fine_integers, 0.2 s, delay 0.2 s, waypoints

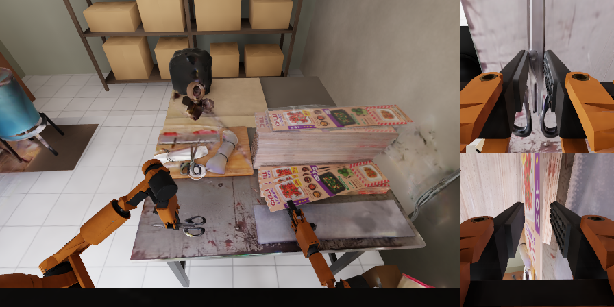R 490 -237 52, 96 16 -22, -22 -6 -97, 26. L 406 197 76, 0 0 -100, 100 -1 0, 15. Base. Camera 57 2 834, 68 0 -74, 0 -100 0
48972,-23710,5179,-14766,12236,-10056,2578,40582,19735,7625,22364,22034,68,1486,0,0,0

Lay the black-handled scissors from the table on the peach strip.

48891,-23742,5138,-14789,12263,-10033,2614,40326,20911,7890,22048,22402,122,0,-7,-6,10
